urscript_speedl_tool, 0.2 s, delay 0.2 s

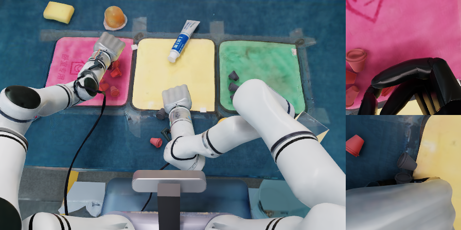R -15 859 392, -21 98 -4, -16 1 99, 25, tips -9 96 122, -22 118 147, -26 80 93, -40 82 78, -56 82 70. L -219 852 583, 0 100 0, 36 0 93, 27, tips 11 96 122, 31 120 144, 28 79 83, 42 83 73, 66 79 80. Camera 874, -2 91 41, 100 2 0

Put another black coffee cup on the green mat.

speedl(in_tool([-0.022, 0.010, -0.076, 0.00, 0.00, 0.00]), a=5) # right
rq_move(222) # right
set_thumb([0.000, 0.000, 0.000]) # right
set_index([0.000, 0.000, 0.000]) # right
set_middle([0.000, 0.000, 0.000]) # right
set_ring([0.000, 0.000, 0.000]) # right
set_little([0.000, 0.000, 0.000]) # right
speedl(in_tool([-0.062, -0.056, -0.122, -0.01, -0.05, 0.09]), a=5) # left
rq_move(149) # left
set_thumb([0.000, 0.000, 0.000]) # left
set_index([0.000, 0.000, 0.000]) # left
set_middle([0.000, 0.000, 0.000]) # left
set_ring([0.000, 0.000, 0.000]) # left
set_little([0.000, 0.000, 0.000]) # left
